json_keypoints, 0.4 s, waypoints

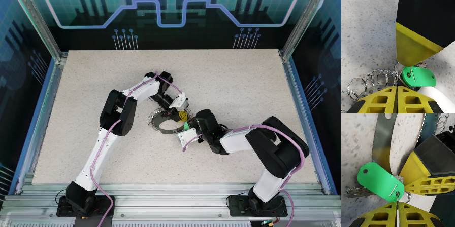R 332 -86 36, 68 35 -64, 51 41 76, 3. L 358 -56 18, -45 -72 -53, -87 48 10, 2. Camera -159 -2 953, 50 1 -86, 0 -100 -1
{"right": {"points": [250.3, -128.5, 112.8, 325.9, -90.7, 26.9, 337.6, -81.3, 44.4]}, "left": {"points": [412.1, 29.9, 81.1, 347.9, -50.9, 18.8, 367.5, -61.6, 16.5]}}

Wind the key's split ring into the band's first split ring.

{"right": {"points": [240.7, -133.4, 98.8, 308.2, -99.9, 4.9, 319.6, -90.7, 18.5]}, "left": {"points": [409.0, 30.0, 81.6, 343.9, -52.4, 22.6, 361.6, -60.7, 18.1]}}
